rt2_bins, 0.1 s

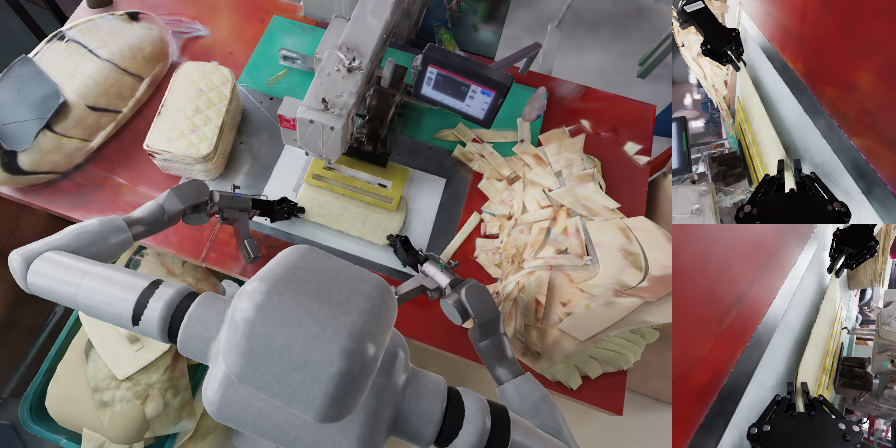R 357 -58 26, 48 70 -52, 39 36 85, 8. L 351 185 26, 39 -77 -51, -33 39 -86, 11. Camera -20 -46 1050, 34 12 -93, 34 -94 0

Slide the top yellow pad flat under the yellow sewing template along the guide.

0 132 128 128 128 128 128 232 132 128 128 128 128 128 223
